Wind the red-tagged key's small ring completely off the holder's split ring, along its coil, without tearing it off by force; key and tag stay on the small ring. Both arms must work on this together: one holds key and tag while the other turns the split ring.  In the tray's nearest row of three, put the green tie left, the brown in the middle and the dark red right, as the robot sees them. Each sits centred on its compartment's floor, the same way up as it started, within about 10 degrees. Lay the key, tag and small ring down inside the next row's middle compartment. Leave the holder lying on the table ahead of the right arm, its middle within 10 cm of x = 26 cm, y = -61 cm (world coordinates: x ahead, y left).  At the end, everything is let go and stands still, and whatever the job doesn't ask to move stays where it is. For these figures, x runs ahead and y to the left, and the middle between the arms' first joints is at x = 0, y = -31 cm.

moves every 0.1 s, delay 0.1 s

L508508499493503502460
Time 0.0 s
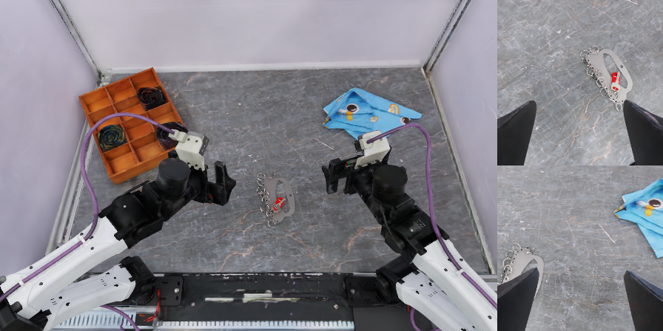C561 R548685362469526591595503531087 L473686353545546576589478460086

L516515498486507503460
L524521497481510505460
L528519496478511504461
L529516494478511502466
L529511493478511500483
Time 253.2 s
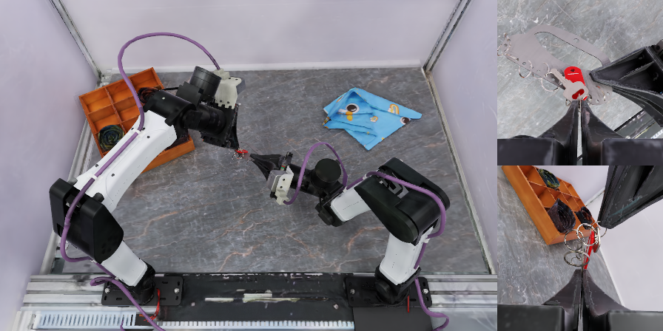C561 R493693370405489531529427562002 L485684373548581533583470452001

R502545495485500490499 L495476513504500508499
R502547495485500489499 L494478512507500504499
R502548495484499489499 L494478511510499501499
R502548495484499489499 L495478513511499500499
R502548495484499489499 L495477514511499500499
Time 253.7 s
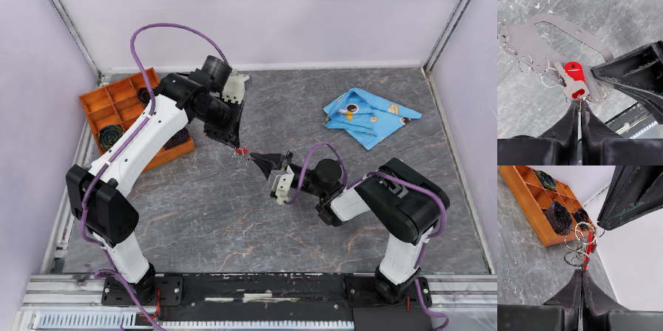C561 R493692370406488531530426561002 L485683373542587526584473454001

R502548495484499489499 L495477514512499500499
R502548495484499489499 L495477514512499500499
R502548495484499489499 L495478514512499500499
R502548495484500489499 L495478514512499500499
R502549495484500489499 L495475515512499500499
R502550495484499489499 L495471515512498501499
R502550495484500489499 L495471515512498501499
R503552495484500488499 L495470516512498501499
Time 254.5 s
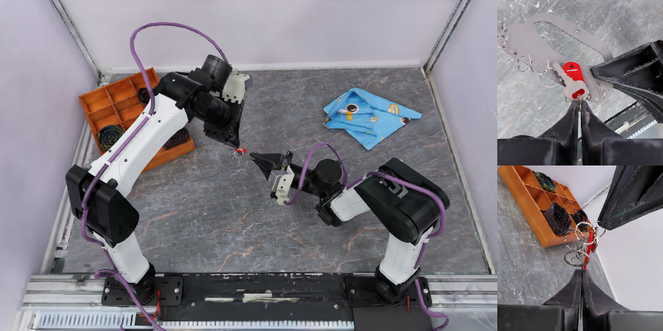C561 R493691370406486530530426560002 L485682373542587526584473453001

R503555495483500487499 L494470517512497501499
R503556495482500487499 L494471517512497501499
R503558495482500487499 L493469518513497501499
R503560495481500486499 L493468518514496500499
R503561495481500486499 L493468519514496500499
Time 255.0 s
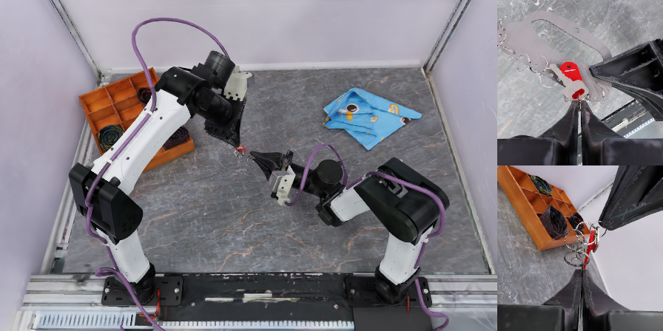C561 R493690370406484530531425558002 L485680373540588524585474453001

R503562495480500486499 L492470519514496500499
R503563495480500485499 L492471519514496500499
R502564495479500485499 L492472519514496500499
R502564495479500485499 L492472519514496500499
R502564495479500485499 L492472519514496499499
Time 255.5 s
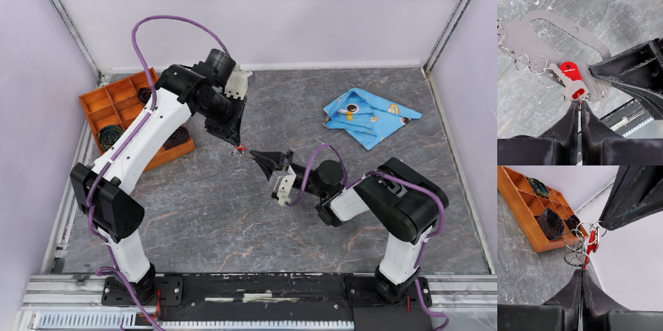C561 R493689370406483530532425557002 L485679372540589524585475453001

R503565495479500485499 L492473519514496499499
R503565495479500485499 L492473519514496499499
R503565495479500485499 L492473519514496499499
R503564495482500484499 L492474516513497500499
R503564495485500483499 L491474513513498501499
R503563495487500482499 L490475510512499502499
R503563495489501481499 L489476507511499503499
R503562495487501482499 L489475508511499502499
